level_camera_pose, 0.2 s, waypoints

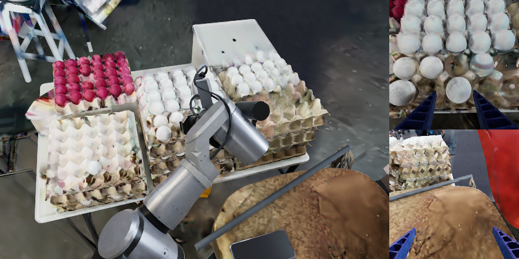R 564 681 141, -14 29 95, 99 3 14, 103. L 46 638 500, -20 71 68, 96 1 28, 52. Camera 953, 5 80 59, 100 -6 0
R641670285486529595599503514103 L511659375480571568596501528052

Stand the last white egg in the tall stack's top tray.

L506654373480570568596500528052
